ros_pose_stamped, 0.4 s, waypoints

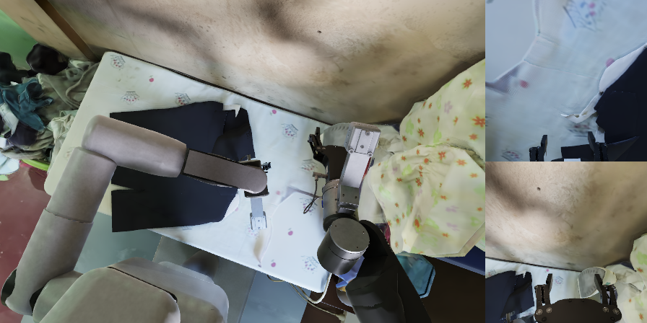R 470 -219 395, 81 13 -57, 14 -99 -2, 70. L 406 -68 44, 26 7 -96, -44 90 -5, 70. Camera 245 -93 1052, 17 6 -98, 34 -94 0
right_pose: {position: {x: 0.4697, y: -0.2193, z: 0.3948}, orientation: {x: -0.883, y: -0.059, z: -0.464, w: 0.042}}
right_gripper: {position: 0.0704}
left_pose: {position: {x: 0.4059, y: -0.0682, z: 0.0440}, orientation: {x: -0.226, y: 0.965, z: 0.004, w: 0.135}}
left_gripper: {position: 0.0704}

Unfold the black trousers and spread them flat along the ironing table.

left_pose: {position: {x: 0.3961, y: -0.0776, z: 0.0401}, orientation: {x: -0.221, y: 0.966, z: 0.004, w: 0.136}}
